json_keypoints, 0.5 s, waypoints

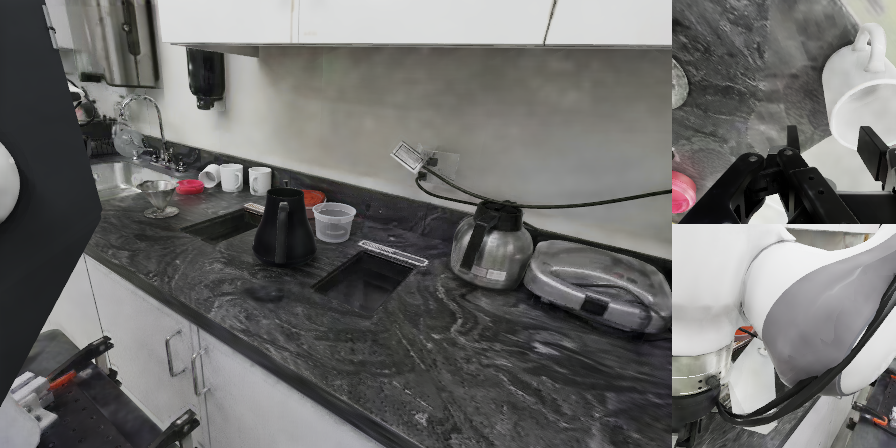R 359 574 134, 22 21 -95, -71 70 -1, 48. Camera 16 -470 380, 79 49 -38, 55 -83 7
{"arm": {"points": [332.6, 549.2, 248.3, 382.9, 550.4, 134.2, 334.7, 598.0, 133.6]}}

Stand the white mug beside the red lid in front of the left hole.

{"arm": {"points": [337.4, 557.5, 242.6, 388.0, 559.4, 128.6, 339.7, 607.1, 128.2]}}
